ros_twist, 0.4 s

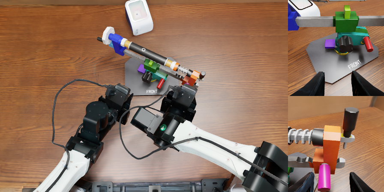R 297 -99 164, 80 -49 -36, -49 -87 9, 42. L 305 96 136, 78 -45 -43, -50 -87 1, 32. Camera 49 44 896, 31 -1 -95, -2 -100 0

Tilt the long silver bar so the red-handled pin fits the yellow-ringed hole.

right_twist: {linear: {x: -0.095, y: -0.030, z: 0.021}, angular: {x: 0.12, y: 0.44, z: 0.40}}
right_gripper: {position: 0.042}
left_twist: {linear: {x: 0.019, y: -0.062, z: -0.020}, angular: {x: 0.00, y: -0.01, z: -0.01}}
left_gripper: {position: 0.032}
